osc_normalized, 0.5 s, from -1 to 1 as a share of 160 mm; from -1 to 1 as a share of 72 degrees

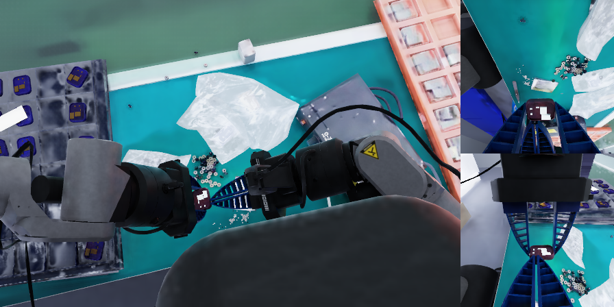R 226 8 125, 0 91 -41, 100 0 0, 2. L 235 41 119, 0 -42 -91, 100 0 0, 39. Camera 129 8 880, 23 -5 -97, -21 -98 0

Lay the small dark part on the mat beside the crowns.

[0.001, -0.061, 0.028, 0.000, 0.000, 0.000, 1.00, -0.002, -0.003, 0.001, 0.000, 0.000, 0.000, 1.00]
